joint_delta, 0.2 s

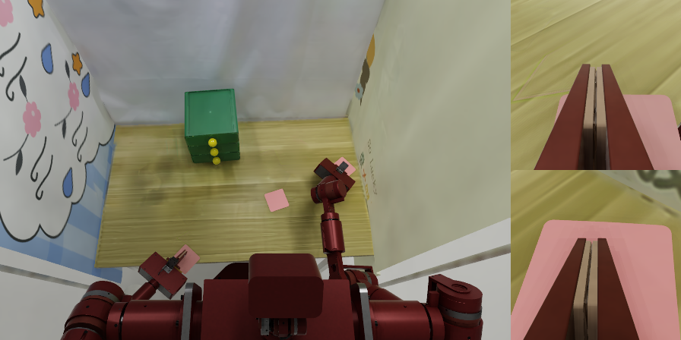R joints 123 -113 -78 -59 -66 53 60, 567 -309 24, 62 -50 -60, -67 -74 -7, 0. L joints 129 68 -62 -108 25 2 -17, 221 288 45, 73 -50 -46, -61 -79 -9, 0. Camera -1 53 1313, 40 -1 -92, 0 -100 1

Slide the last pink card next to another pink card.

R500501500506500499503500
